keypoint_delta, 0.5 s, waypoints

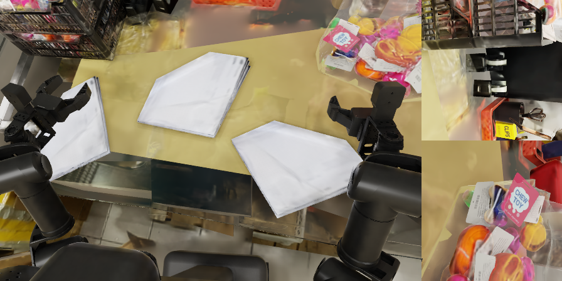R 268 733 358, 0 55 84, 100 5 -3, 94. L -502 681 451, 32 28 90, 94 0 -33, 94. Camera 852, -14 93 33, 99 15 0

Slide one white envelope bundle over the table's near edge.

R436538518551517511542517453
